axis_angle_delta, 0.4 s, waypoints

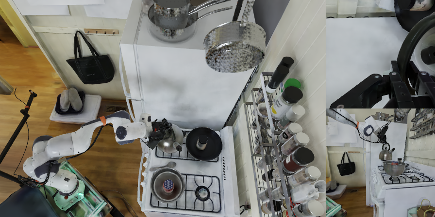R 646 -356 363, 78 -27 -57, -53 20 -82, 19. Camera 163 -715 1517, 41 34 -85, 65 -76 0

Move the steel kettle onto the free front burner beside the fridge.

position: 0.3 -0.2 -4.5; rotation: -0.56 0.64 -0.53 0.8; gripper: 0.0
